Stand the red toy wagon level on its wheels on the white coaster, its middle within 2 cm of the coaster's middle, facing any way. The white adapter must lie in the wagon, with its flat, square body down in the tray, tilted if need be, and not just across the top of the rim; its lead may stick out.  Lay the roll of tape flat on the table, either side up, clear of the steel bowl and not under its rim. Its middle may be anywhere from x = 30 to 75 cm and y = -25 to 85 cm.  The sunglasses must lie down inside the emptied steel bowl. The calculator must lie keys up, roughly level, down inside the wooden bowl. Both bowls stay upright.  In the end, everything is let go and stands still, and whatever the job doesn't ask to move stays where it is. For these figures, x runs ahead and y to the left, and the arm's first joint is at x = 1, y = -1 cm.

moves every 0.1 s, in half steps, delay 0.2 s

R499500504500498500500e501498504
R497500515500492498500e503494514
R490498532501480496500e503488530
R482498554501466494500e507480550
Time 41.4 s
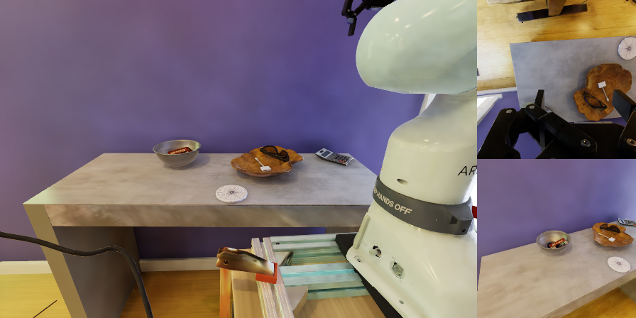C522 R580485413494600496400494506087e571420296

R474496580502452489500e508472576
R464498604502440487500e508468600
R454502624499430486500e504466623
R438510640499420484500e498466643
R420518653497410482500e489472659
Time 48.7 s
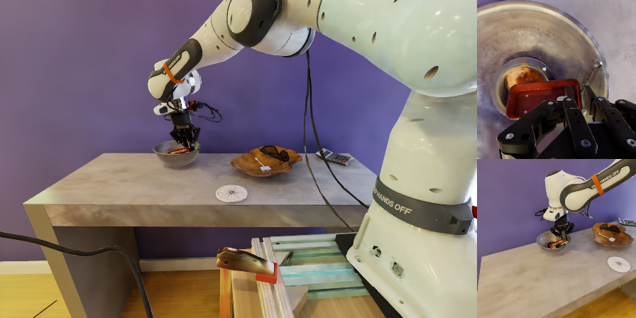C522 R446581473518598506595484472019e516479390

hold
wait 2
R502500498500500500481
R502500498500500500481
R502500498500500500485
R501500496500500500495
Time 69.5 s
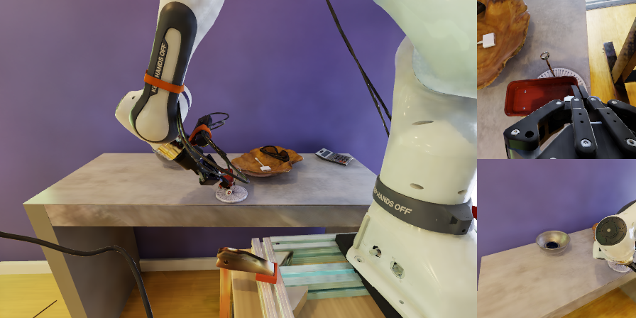C522 R488583403568571518506519402004e510443352

R526498497
R520500496
R516502497
R514506497
R514508497
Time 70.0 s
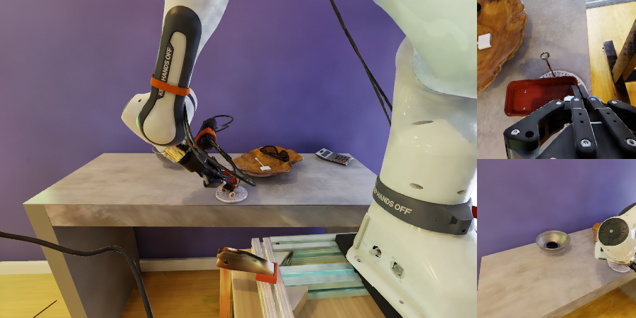C522 R491585403567572518505520402004e510443353

R514506497
R514504497
R512504500
R512502500
R512502500
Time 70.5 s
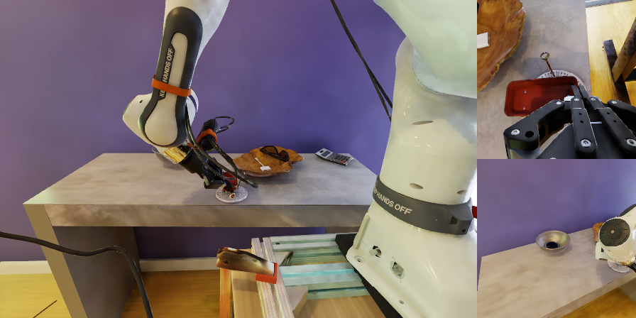C522 R491586403567572518505520402004e510443353

R512502500
R510500498
R508498499
R506498497
R503498495
R501498496
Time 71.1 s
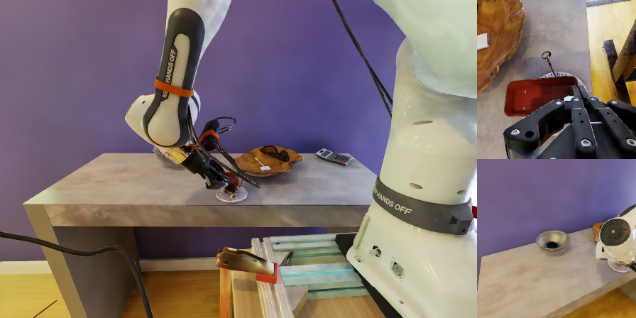C522 R492586403567572518505520402004e510443353

R501498496
R499498496
hold
hold
hold
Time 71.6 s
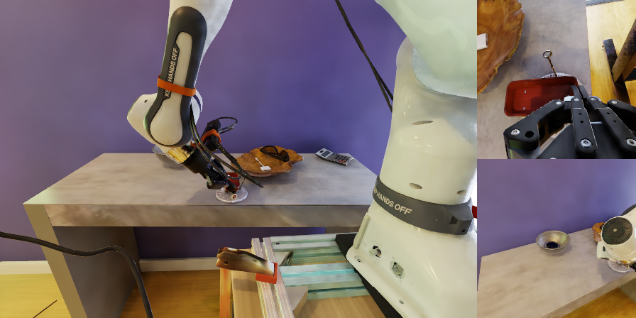C522 R493586403566573517505519402004e511442353

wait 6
R500498500500500500514
R500498500500500500512
R500498500500500500511
hold
hold
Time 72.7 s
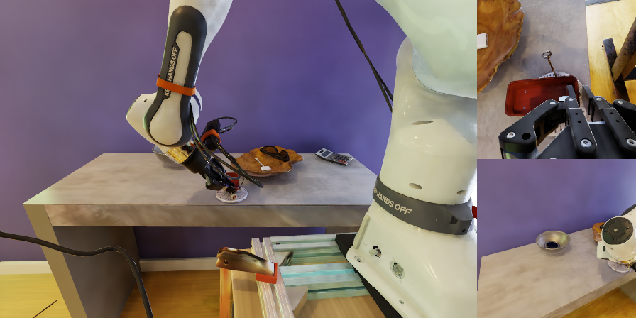C522 R493586403566573518505519402015e511442353

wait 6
R494480499
R487460498
R484442501501506508500
R480430502503510516500
R470438524504516524500
R463450543503520530500
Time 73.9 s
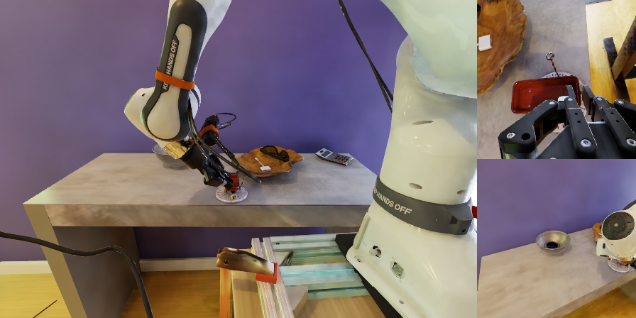C522 R491582403564574518503520402017e513440353

R463470554503520528500
R455484565503518526500
R446494571502514524500
R435498577502512522500
R444502561501508516500
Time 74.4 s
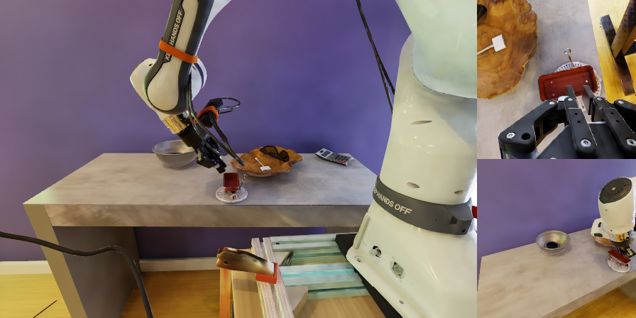C522 R485573410555582514491523403017e520434354

R441506566501508518500
R434512573500510522500
R428512584501512526500
R442514572500508520500
R443514576502508520500
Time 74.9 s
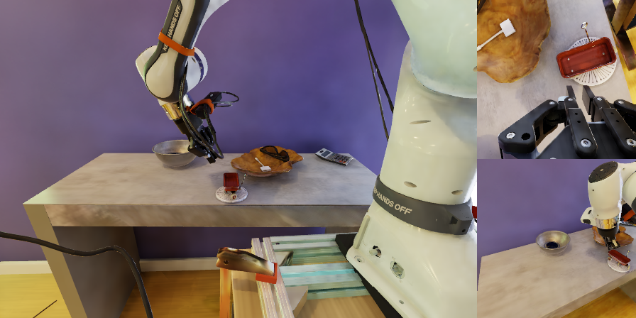C522 R476570422543589512478524406017e521435358

R437514577502510522500
R426512585503512526500
R440514570502508522500
R438514574502508522500
R435514575502508524500
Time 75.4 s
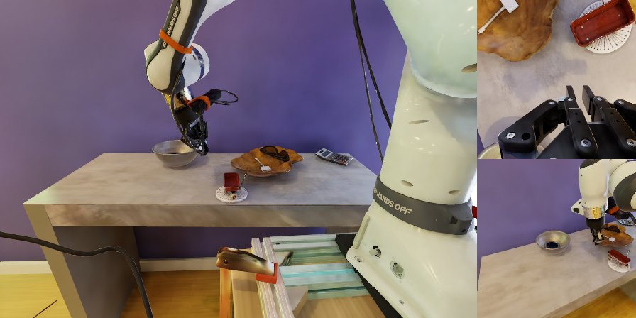C522 R467568434531594511465522409017e521437362

R426512585503510528500
R437514569502506522500
R436514573502506522500
R431514576502508524500
R424512585503510528500
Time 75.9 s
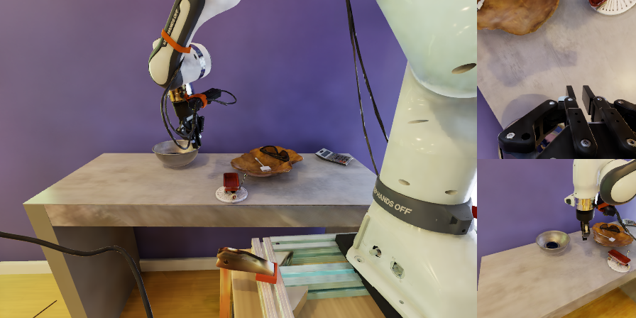C522 R459566446518598512454519413017e520441367

R438514570502506522500
R437516575502506522500
R431516578504508524500
R426514583505508528500
R436516571504506522500
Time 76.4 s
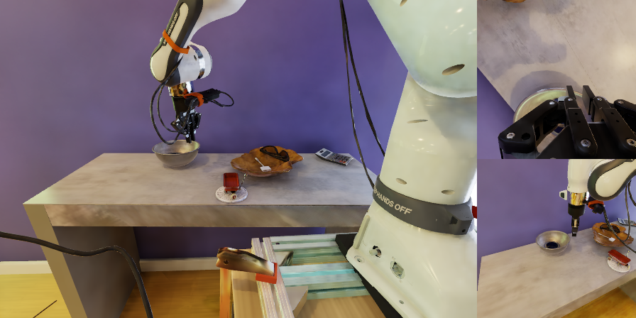C522 R450565457505599513444514418017e520445372

R443516565504506520500
R446516559503504518500
R447516555503504518500
R452518550503502516500
R457518544503502514500
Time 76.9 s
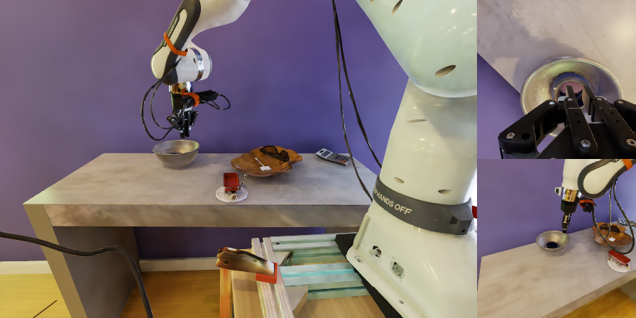C522 R442563467494599515437508423017e519450377

R463518539502500512500
R466518535502500510500
R467518532502500510500
R469518530504500509500
R469518530504500509500
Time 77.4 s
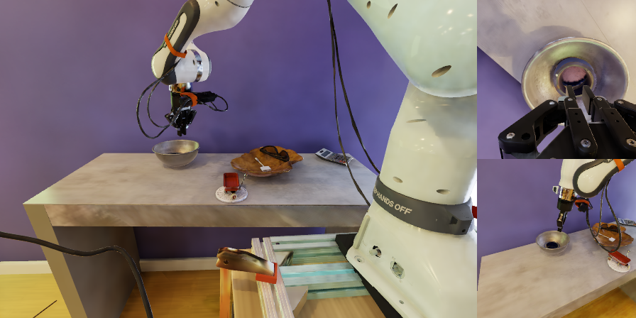C522 R438563472488598516434505425017e519454379

R472520525501498508500
R475520521
R479520516
R482520513
R484520513
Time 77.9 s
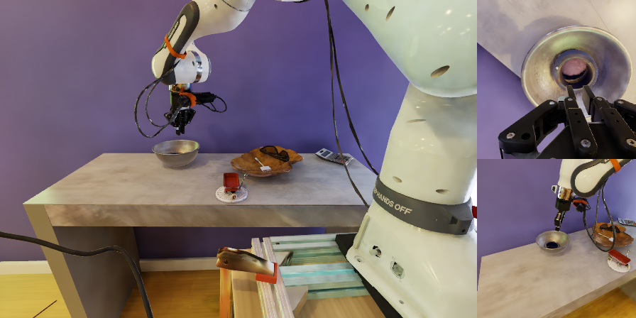C522 R436563475486597517433503426017e518456380

R484520511
R486518511
R490512510
R493506507
R497500505
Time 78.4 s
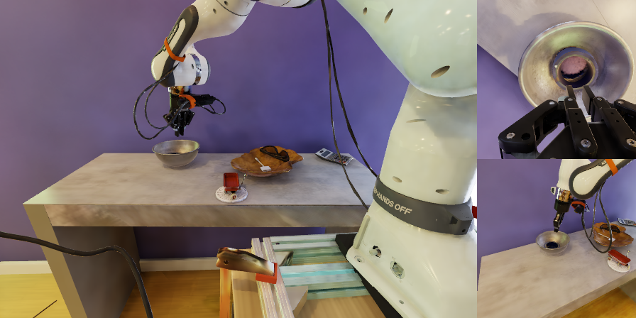C522 R435565476484597517433502425017e518458381

R500496500
R502496498
R503496495
R503498495
R503498495
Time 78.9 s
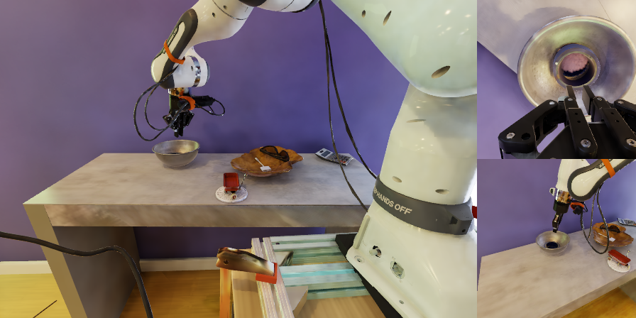C522 R434565477484597517434502425017e517460382

R503498495
R504498497
R504498497
R504498497
R504498497
R504498497
R504498497
R504498497
R504498497
R503498495
R503498495
R496526499
R486556501
R476582504
R475578509
R466586516
R464584523
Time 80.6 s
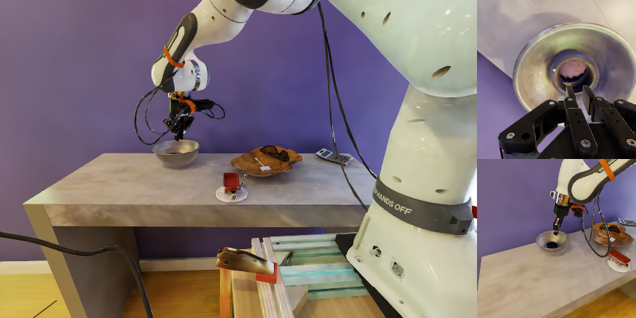C522 R434571475484598516434502425017e516462383

R460580526
R464562525
R466556525505502503500
R468548524505504503500
R470544524
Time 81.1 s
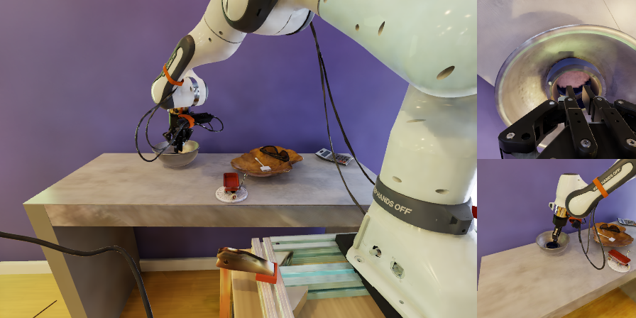C522 R432583475485598515435502424017e514471385

R471542522
R475534521
R477532520
R477530520
R479532518
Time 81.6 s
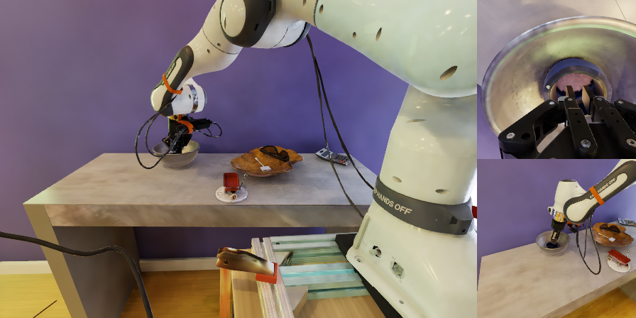C522 R430588476484598516435502424017e513476386

R481534518
R481536518
R483530517
R485524517
R484518515
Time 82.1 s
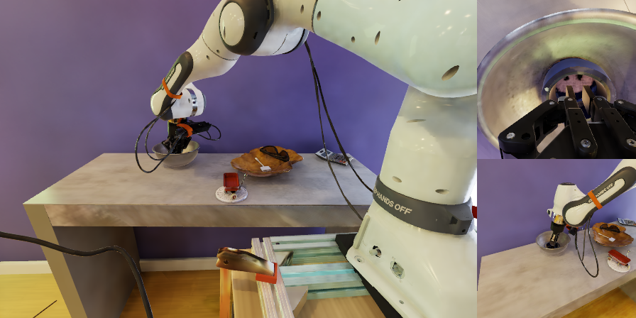C522 R429591477484597516435502424017e512480386

R486514515
R486514513
R488510512
R488504512
R490494512
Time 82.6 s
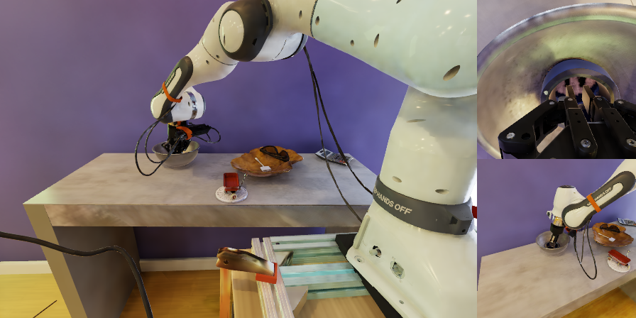C522 R428594478484597516434502425017e512483387

R496490509
R499492504
R502492500
R502496498
R503498495
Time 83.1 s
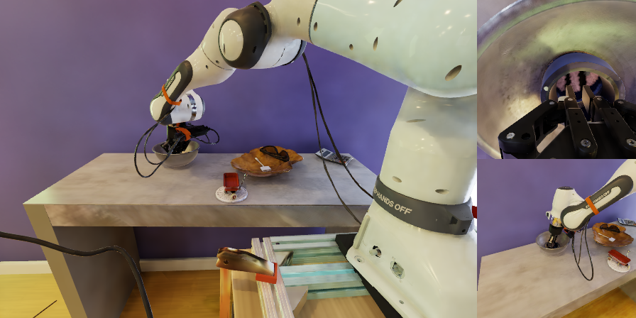C522 R427594480483597518433502425017e512486387

R503498495
R504498497
R504498497
R504498497
R501498496
R501498496
R502498498
R504498497
R504498499
R504498497
R504498497
R504498497
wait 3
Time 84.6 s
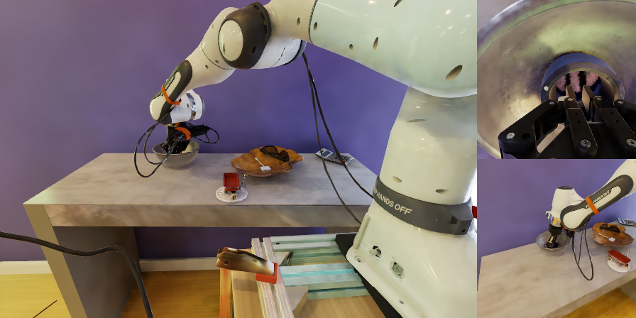C522 R427594479484597518434502425017e511486387

hold
hold
hold
hold
hold
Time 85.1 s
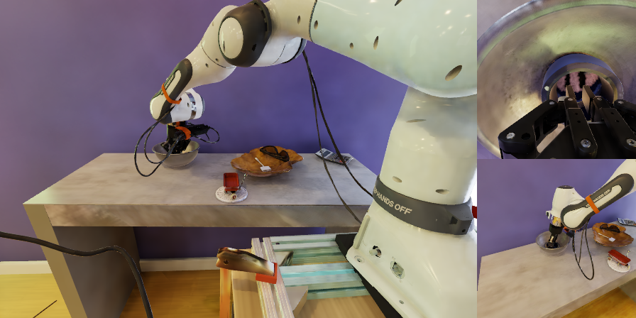C522 R427594479484597517434503425017e512485387

R496502501500500500540
R496502501500500500540
R496500501500500500540
R498500500500500500540
R498500502500500500540
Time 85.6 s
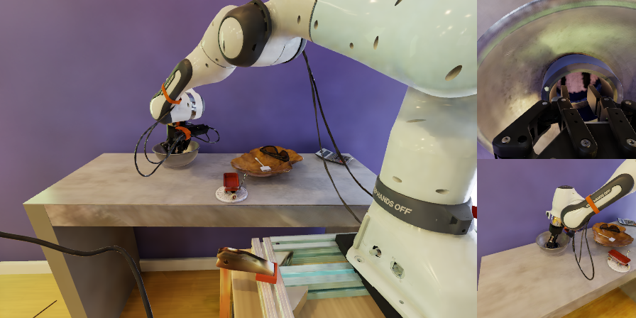C522 R427594479484597517433503425034e511485387

R498502502500500500540
R498502502500500500540
R498502502500500500539
R498500502500500500539
R498500502500500500539
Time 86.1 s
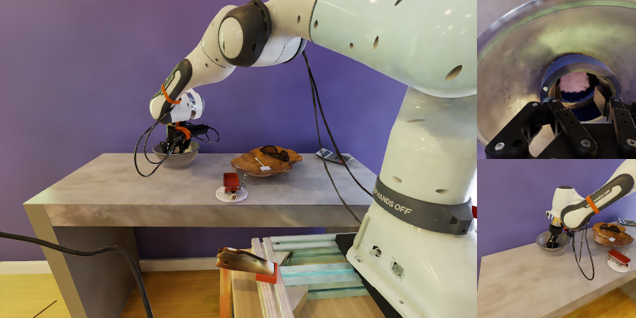C522 R427594479484597517434503425047e511485387

R498500502500500500539
R498500502500500500539
R500478500500500500539
R504454497500500500539
R507422495500500500539
R510396490498500498539
R516372485495500495539
R519356482493500493539
R527350479490500492539
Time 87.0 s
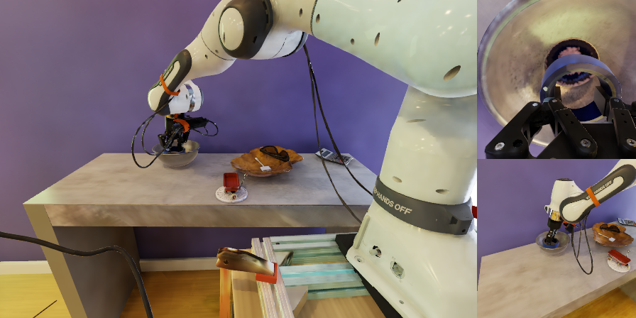C522 R426584480483597518434502425047e512480386

R534352477490500490539
R566372474490500490539
R593390473490500490539
R610428469490500492539
R620456466490498492539
